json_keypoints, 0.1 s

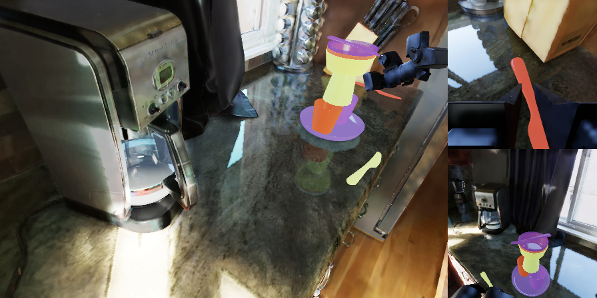R 388 -519 32, 66 -39 -65, -51 -86 1, 14. Camera 188 545 427, 52 -60 -60, -75 -66 2
{"arm": {"points": [309.0, -471.9, 109.0, 396.5, -504.1, 31.5, 379.1, -533.7, 31.8]}}

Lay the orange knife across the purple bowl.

{"arm": {"points": [310.1, -470.5, 110.6, 396.6, -504.8, 33.3, 381.3, -530.7, 33.5]}}
